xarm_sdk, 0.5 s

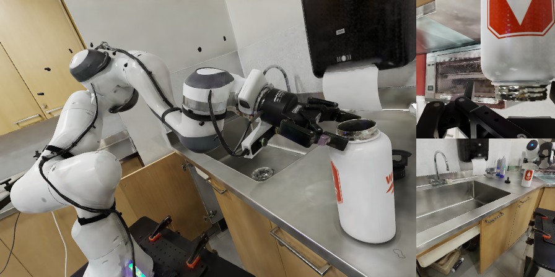R 320 -522 219, -7 -90 -43, 100 -8 0, 88. Camera -67 -581 400, 65 69 -31, 61 -72 -32
arm.set_servo_cartesian([319.9, -522.5, 219.3, -179.9, 64.3, 85.6])
arm.set_gripper_position(850)

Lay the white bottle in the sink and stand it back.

arm.set_servo_cartesian([327.3, -539.0, 215.5, -179.4, 65.2, 86.1])
